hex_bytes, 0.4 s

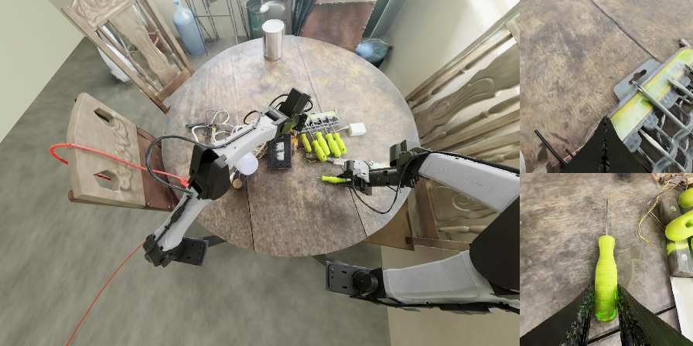R 255 562 162, -69 71 14, 21 0 98, 26. L 116 545 441, 36 69 63, 87 -1 -50, 0. Camera 589, -8 94 33, 100 8 0

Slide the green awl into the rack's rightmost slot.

89D7FD7497F28A281EE2F800800800800800800FFF
